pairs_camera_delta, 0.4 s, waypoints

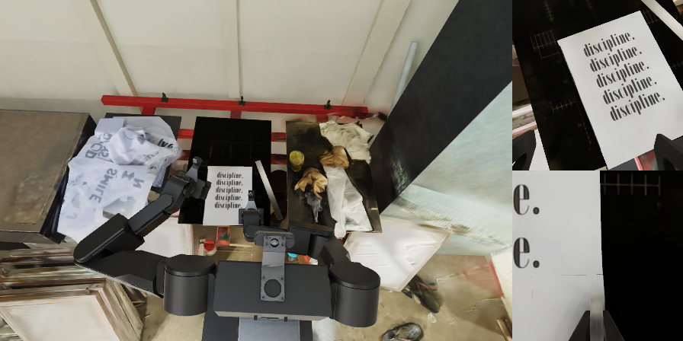R -22 193 1301, -2 8 100, 100 1 2, 8. L -217 48 1138, 21 -4 98, 91 37 -18, 84. Camera 1238, 2 -51 -86

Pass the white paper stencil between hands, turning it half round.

R: position x=-7 y=+1 z=+0 rotation rx=-0.1 ry=+1.4 rz=+2.1 grip=-8 | L: position x=+0 y=+0 z=+0 grip=+1
